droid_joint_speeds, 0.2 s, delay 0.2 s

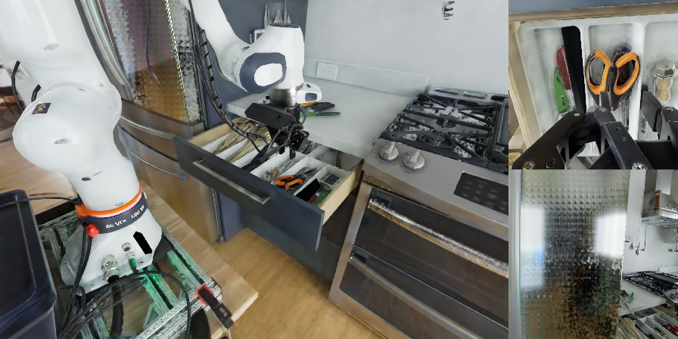R joints -31 0 18 -148 4 155 -19, 458 -109 24, 10 -1 -99, -2 100 -1, 37. Camera -57 -517 426, 55 60 -58, 73 -69 -2

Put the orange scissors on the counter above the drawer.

[0.05, 0.22, -0.06, 0.13, -0.24, -0.02, 0.32, 0.58]
